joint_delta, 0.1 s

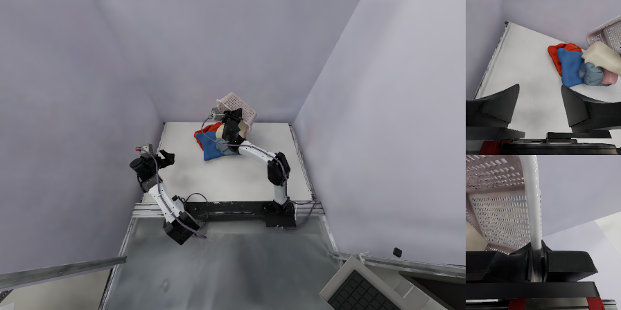R joints 47 113 96 36 56 -88, 463 -46 395, 97 -18 18, -23 -27 94, 11. L joints 42 41 36 -17 42 -5, 258 380 229, 96 -4 -27, 5 -94 33, 88. Camera -178 16 957, 52 -3 -85, -2 -100 3

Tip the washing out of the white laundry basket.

R508485445703411364489
